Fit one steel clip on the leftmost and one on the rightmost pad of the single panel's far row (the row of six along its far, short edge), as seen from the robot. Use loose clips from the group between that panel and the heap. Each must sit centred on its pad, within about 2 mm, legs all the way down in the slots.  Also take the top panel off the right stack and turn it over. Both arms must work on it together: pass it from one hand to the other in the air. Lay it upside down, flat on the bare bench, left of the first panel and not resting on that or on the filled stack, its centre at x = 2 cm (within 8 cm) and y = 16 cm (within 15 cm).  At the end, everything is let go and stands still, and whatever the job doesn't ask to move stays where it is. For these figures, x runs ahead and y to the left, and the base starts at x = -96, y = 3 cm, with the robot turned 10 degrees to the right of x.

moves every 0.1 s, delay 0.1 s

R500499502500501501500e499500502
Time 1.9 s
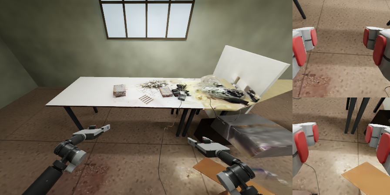C537 R603696361501570572600498500105e605628227 L400687387502566575600497500105e393626249 E500537

R505498508500505503500e498500508 L497499501
R506494516500510507500e496501516 L497498501
R505491523500513511500e493500524 L497499501
R503486530501516515500e491499531 L498499501
R501481535501519518500e489497536 L498499501
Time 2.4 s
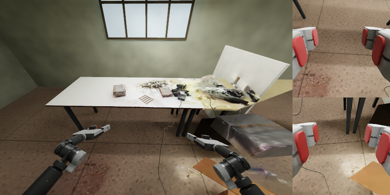C537 R603692369502570572598513485105e603628235 L400687387502566575600497500104e393626249 E500537

R498477538501521521500e487494541
R493473540501522523500e486490544
R488469540500522524500e485486546
R483465539500521525500e485482546
R478461537500519525500e485479543
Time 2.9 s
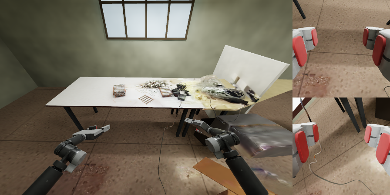C537 R597678389500570571570551450105e595623257 L400687387502566575600497500104e393626249 E500537

R475460533499518524500e486476540
R474460529499516523500e487475536
R474462525499514521500e488475531
R476466519498512518500e489476526
R479470514498509514500e491479521
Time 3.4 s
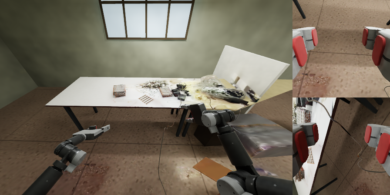C537 R583658404491570571525570433105e588612275 L400688387502566575600497500104e393626249 E500537

R485478510498506510500e494484515 L500500500500500500506
R493488505499504506500e497490508 L499499500
R500497502500502502500e499497502 L499499500
R504501500 L500500500
R505502500
